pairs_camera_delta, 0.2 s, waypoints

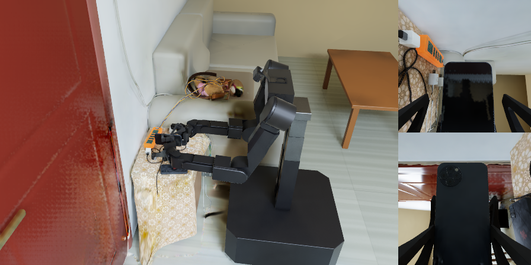R -140 36 1892, -68 42 -61, 1 83 56, 71. L -187 53 1872, -45 -50 74, -1 -83 -56, 94. Camera 1239, 0 -83 -56

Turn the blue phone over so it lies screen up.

R: position x=+0 y=+0 z=+0 rotation rx=+0.1 ry=+0.0 rz=-0.1 grip=-15 | L: position x=-1 y=-6 z=+7 rotation rx=+0.7 ry=+0.0 rz=-0.2 grip=-1
